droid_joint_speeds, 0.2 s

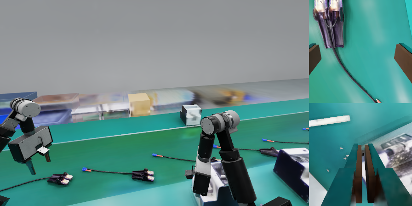R joints 156 -106 -102 -81 10 145 -44, 527 -154 117, 4 3 -100, 95 -32 3, 3. L joints -145 -71 115 -90 -44 132 68, 648 524 146, 0 0 -100, -99 17 0, 70. Torso joints 496. Base. Camera 117 -1 626, 94 1 -34, 0 -100 -2

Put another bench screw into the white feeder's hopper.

[0.32, 0.13, 0.22, -0.04, -0.08, 0.25, 0.28, 1.00, 0.00, 0.00, 0.00, 0.00, 0.00, 0.00, 0.00, 0.06, 0.000, 0.000, 0.000, 0.00]
